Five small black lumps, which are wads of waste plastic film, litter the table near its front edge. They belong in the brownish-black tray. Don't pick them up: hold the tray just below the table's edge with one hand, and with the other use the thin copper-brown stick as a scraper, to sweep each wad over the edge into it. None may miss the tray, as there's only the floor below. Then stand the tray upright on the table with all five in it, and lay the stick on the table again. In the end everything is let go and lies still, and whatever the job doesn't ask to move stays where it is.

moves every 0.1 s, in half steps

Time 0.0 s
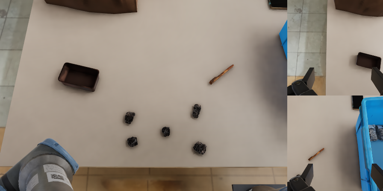C566 R602609342499588548600502498088 L399612346503588547600497499087

R494512501498504500500 L504510500
R488524503496508500500 L506520499500502500500
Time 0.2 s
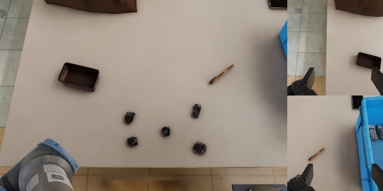C566 R602610342499588547600502497088 L399612346503588547600497499087

R473560507490518501493 L516546500502504500494
R461586510486524499493 L524566502504508500494
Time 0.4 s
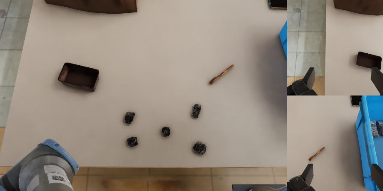C566 R599616343502590544600503491084 L400617346504588548600497498084

R445618514480532502487 L536596500506510497488
R439628516478536502493 L540610500506512497494
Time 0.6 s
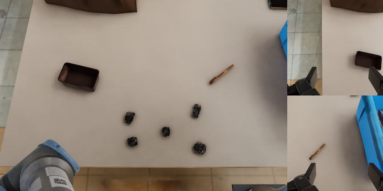C566 R594626344506592538598502481078 L404626346506587549600496494078

R435638517478540504487 L544622500506512497488
R433638517479540506493 L546622501506512499494
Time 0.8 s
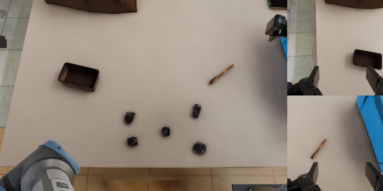C566 R590636345508594532596502471074 L407634346508586550600496491074

R435638517481540508486 L546622501506512497488
R433638517479540510493 L546624501506512497493
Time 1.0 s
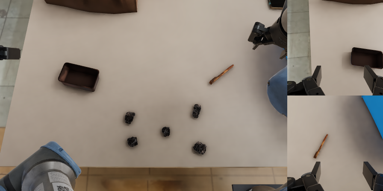C566 R583652347510597523590502456064 L412648346511585552599495487065

R433638517481540510486 L544624502504514498487
R433638517481540512493 L546624501504514498493
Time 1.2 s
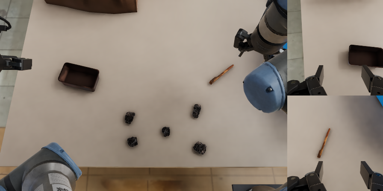C566 R577664349509598516584501445057 L416660347514584552598495482058

R433638517481540512487 L546622499504514498487
R433636517481540514493 L546622499506512497494
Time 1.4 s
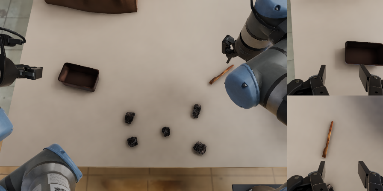C566 R571676350507599509576501435050 L420671347516583553597494478052

R437624514483536514488 L538608500506510497490
R445612512487532513495 L534592501504508498500
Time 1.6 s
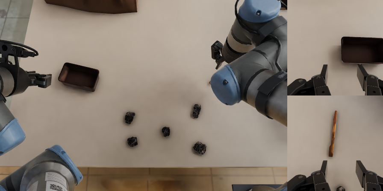C566 R565688352503600504568501427044 L423680347519582554597494475047

R463578508491522509493 L522560500502506498495
R477554506494516505500 L518542498
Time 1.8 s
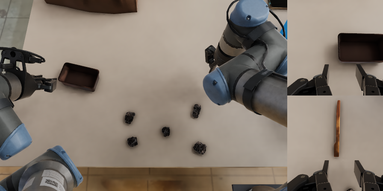C566 R562694352501600501563501423042 L425685347520582554596494474045

R490522503498508502500 L506518499
R496510502 L504508500
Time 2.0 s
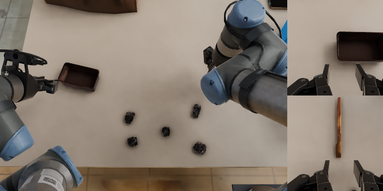C566 R561697353500600500561500421040 L426687347520582554596494473043

hold
hold
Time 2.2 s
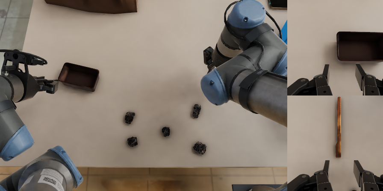C566 R561697353500600500561500421040 L426687347520582554596494473043

hold
R503506506 L504506518506500497500
R507514511500498500500 L509514533512500497500
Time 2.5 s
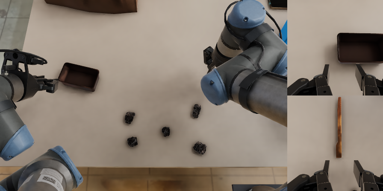C566 R561697353500600500561501421040 L426688348521580556596494473043

R510528515500496500492 L518534560521498494500
R510538515500496500492 L524544576525498493500
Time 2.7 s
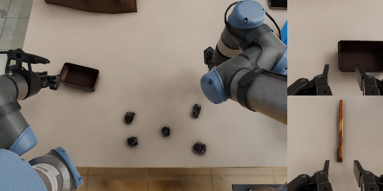C566 R562700354500600500562501421036 L427690354521576561596494473043

R505540512500498500493 L523556570519498492493
R504540504 L520556554512498495493
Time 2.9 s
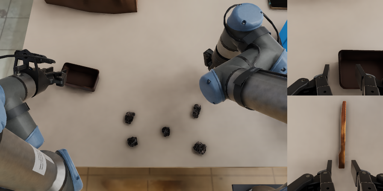C566 R562704355500600500562501422032 L429695361523572566596494473040

R502532500 L510548535506498497491
R502530500 L507544525
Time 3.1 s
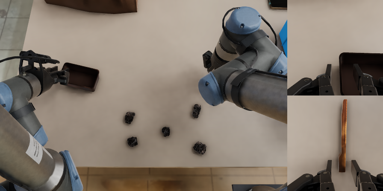C566 R563706355500600500562501422032 L430700364523570567596494474035

R500520500 L503530514
R500514500 L503520510
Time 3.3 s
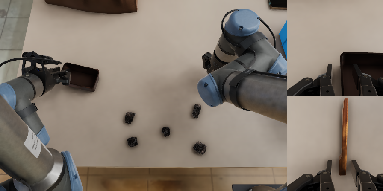C566 R563708355500600500562500422032 L431702365523570568596494474034

R502506498500500500490 L502508504500500500487
R502504500500500500490 L500502502500500500487
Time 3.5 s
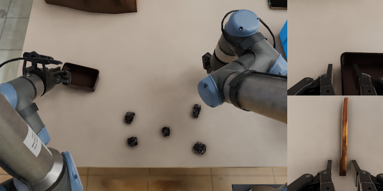C566 R563709355500600500562501422028 L431703365523570568596494474027

R500502500500500500468 L500500500500500500467
R500500500500500500478 L500500500500500500478
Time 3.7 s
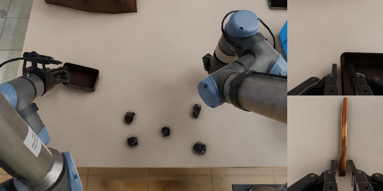C566 R563709355500600500562500422016 L431703365523570568596494474012

R500498500500500500478 L500500500500500500480
R500498500500500500491
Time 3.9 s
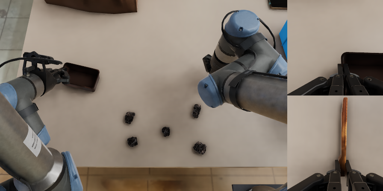C566 R563709355500600500562501422009 L431703365523570568596494474003

R500500500500500500491
R500500500500500500491
hold
R500496500 L500486500
R500492500 L502472500
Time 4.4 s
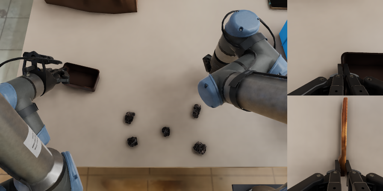C566 R563708355500600500562501422009 L431702365523570567596493474003

R500478500 L527450485
R500468500 L553440469500496500497
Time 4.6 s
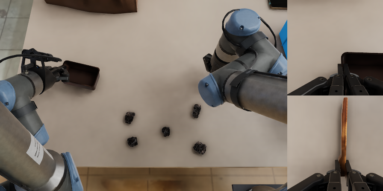C566 R563706355500600500562500422009 L433697364523570568596494474003

R499458486500488500491 L595456442500492500497
R499456472500476500491 L616480430500488500497
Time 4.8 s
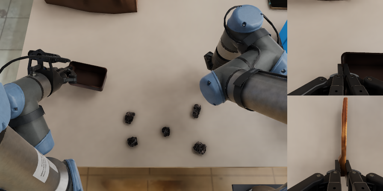C566 R563703354500600500565501424009 L442693359521570568597494477003

R497470452500460500491 L631502419500490500497
R498488440500452500491 L628502415500490500497
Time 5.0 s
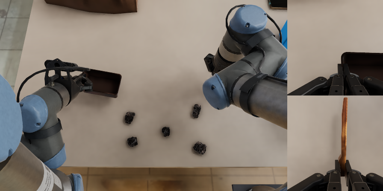C566 R563700350500600500574501433009 L454693351518570569598494480003

R497502432500448500491 L621502405498490500497
R497502434500448500491 L614500398500490500497
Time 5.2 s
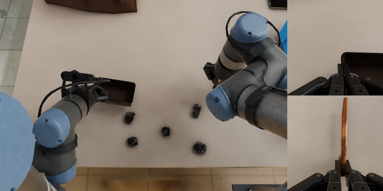C566 R562700343500600500584500446009 L465694343516570569598494484003

R498502436500448500491 L604498391500490500497
R498502436500446500491 L599500384500492500497
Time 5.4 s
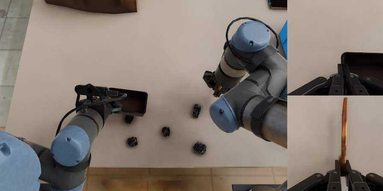C566 R562700338500600500592501461009 L474694333514570570599494487003

R499502434500446500491 L590500376500492500497
R499502434500448500491 L584500373500492500497
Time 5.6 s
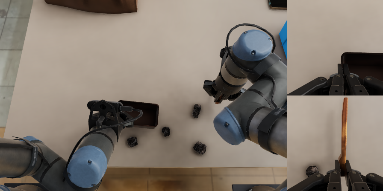C566 R562700332499600500597501477009 L482694321512571570599494489003

R499504432500448500491 L577498370502492500497
R497504432500448500491 L575496368500494498497
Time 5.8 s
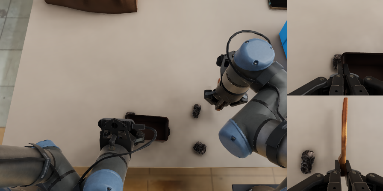C566 R562701326499600500600501493009 L489694309510570570599494492003

R497504432500446500491 L573498366500494500497
R497502434500448498491 L573498366500494498497
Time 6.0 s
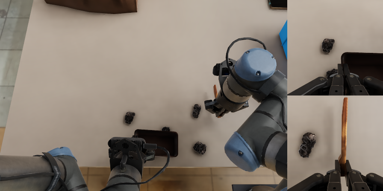C566 R561701320499600500600501510009 L496694297509571570600494494003

R499502434500446498491 L575498366502492500497
R499504434500448498491 L575498366502494498497
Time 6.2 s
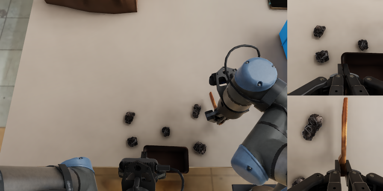C566 R561701314500600500597500526010 L502693285507570571600494496003

R502504436500446500491 L563522389500494500497
R500504436500448500491 L547550411
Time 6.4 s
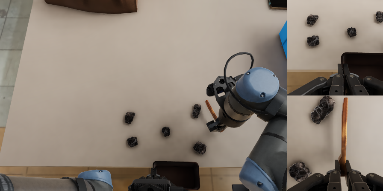C566 R561701308500600500591500542010 L508696275507570571600493497003

R500502436500448500491 L524576455
R497502434498448500491 L512582479
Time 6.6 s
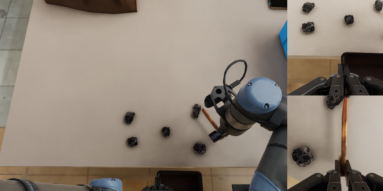C566 R561701302500600500583500556010 L510702271506570571600493498003

R500502444498454500491 L500584500
R501504452500462500491 L498584500
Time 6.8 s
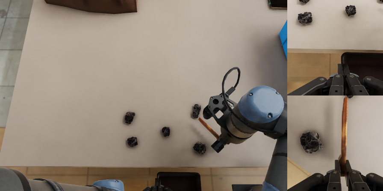C566 R561701297500600499574501567010 L510710271506570571600493498003

R501504468500476500491 L498564500
R500502478500482500491 L498544500
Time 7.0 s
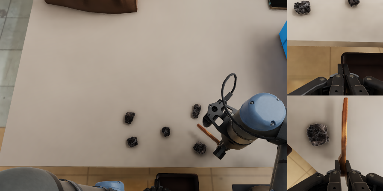C566 R561701294499600500569501573010 L510716271506570571600494498003

R501502490500492498491 L498518500
R501502494 L500508500
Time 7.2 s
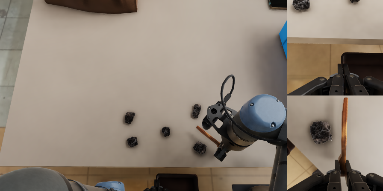C566 R560701293500600499567501574010 L510717271506570571600494498003

hold
hold
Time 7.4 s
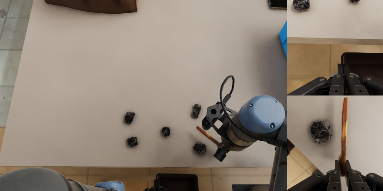C566 R560702293500600500567500574010 L510717271506570571600494498003

hold
R500514500 L499502506
R500528498 L499502514500498500497
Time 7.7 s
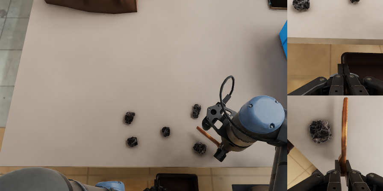C566 R561703293500600500567500574010 L510717271506570571600494498003

R498536496 L500500518
R497532494500498502491 L500500518
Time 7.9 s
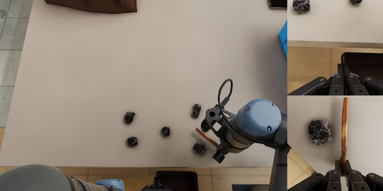C566 R561706293500600500567500574010 L510717273506570571600494499003

R486520485 L501500512
R478508476 L499502506
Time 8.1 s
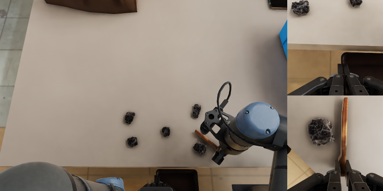C566 R560708291500600500566500575010 L510717274506570571600493499003

R451500449
R437500428
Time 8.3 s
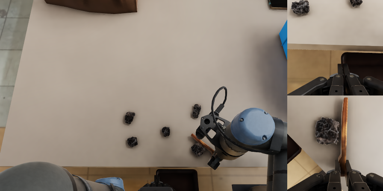C566 R557708289500600500566501575010 L510717274506570571600493499003

R418500408
R418500406
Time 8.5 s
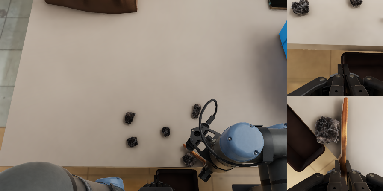C566 R548708278500600500566501575010 L510717274506570571600493499003

R425500415
R432500426
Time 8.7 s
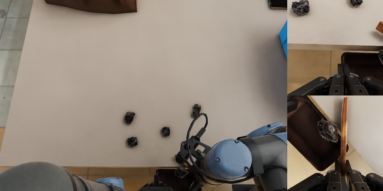C566 R543708272500600500566500575010 L510717274506570571600494499003

R458484464
R479468492
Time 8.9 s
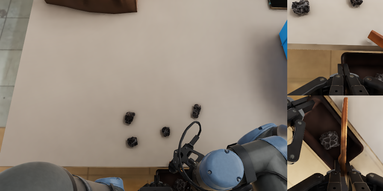C566 R538708267500600500566500575010 L510718274506570571600494499003

R490456545500488500491 L496500498
R487456576500474500491 L492500499
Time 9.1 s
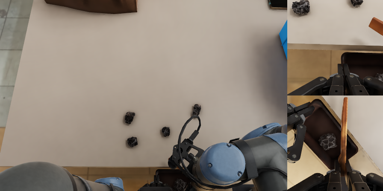C566 R537703272500600500563500578010 L510718274505570571600494499003

R483474614500456500491 L478498498
R481490629500448500491 L470498497
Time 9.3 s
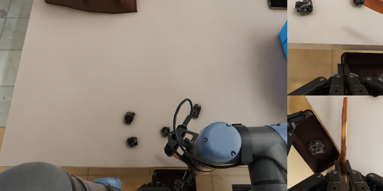C566 R536701282500600500551500586009 L508718274505570571600494499003

R480504641500442500491 L455498496
R478502641500440500491 L450498499
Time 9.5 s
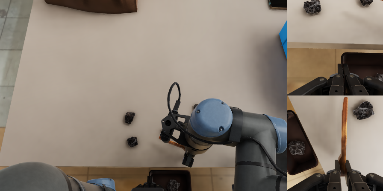C566 R534701295500600500535500594010 L504718274505570571600494499003

R479502635500442502491 L450498501
R480504625500446500491 L458498504
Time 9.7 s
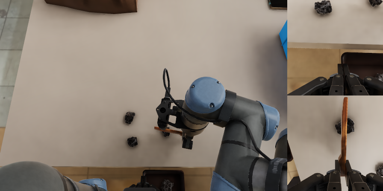C566 R533701307500600500517500599010 L499718274505570571600494499003

R487504592500462500491 L472498505
R488502561500474500491 L482498504
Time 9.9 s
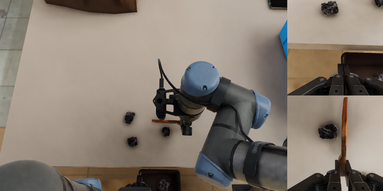C566 R532702315501600499505500600010 L496717274505570571600494499003

R495498527500490502491 L492500501
R495498513
